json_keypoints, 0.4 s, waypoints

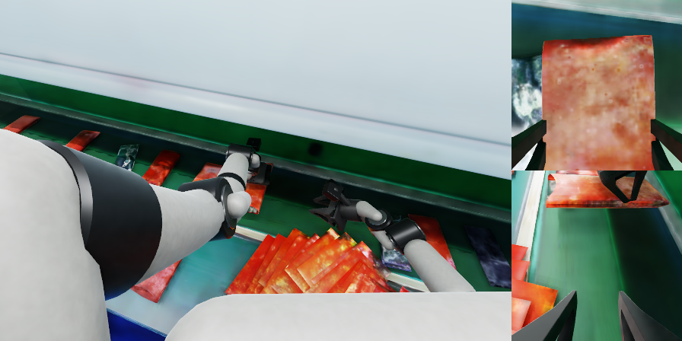R 507 -120 106, 48 72 -50, 87 -45 20, 35. L 652 55 77, 48 -25 -84, -27 -95 12, 78. Base. Camera 65 60 717, 70 0 -72, -1 -100 0
{"right": {"points": [449.2, -205.6, 166.2, 483.4, -107.5, 100.2, 531.1, -132.0, 111.3]}, "left": {"points": [594.6, 84.4, 178.3, 638.7, 8.2, 83.3, 665.5, 101.4, 71.2]}, "base": [0.0, 0.0, 0.000]}

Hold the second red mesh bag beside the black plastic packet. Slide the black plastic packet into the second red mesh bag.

{"right": {"points": [457.4, -212.4, 169.9, 484.9, -112.5, 103.3, 534.7, -135.4, 112.6]}, "left": {"points": [589.7, 36.7, 170.0, 628.4, -21.8, 68.5, 654.4, 29.4, 65.2]}}
